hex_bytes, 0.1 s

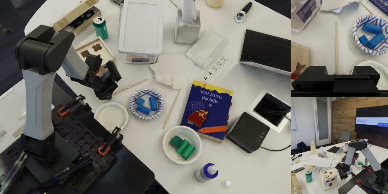R -169 916 463, 50 85 17, 43 -8 -90, 22. Camera 932, 0 89 45, 100 0 0

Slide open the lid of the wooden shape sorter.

85783B70F7E47E17EEB50
